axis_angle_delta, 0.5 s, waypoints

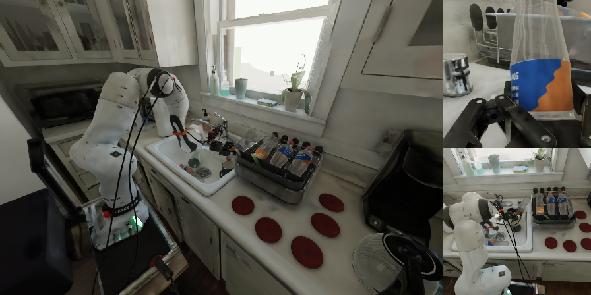R 613 -88 38, 47 -88 -4, -88 -47 5, 65. Camera 0 -594 563, 58 61 -54, 73 -69 0

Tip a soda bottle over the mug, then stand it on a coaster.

position: -0.1 0.0 0.3; rotation: 0.82 -0.10 0.56 0.2; gripper: 2.6
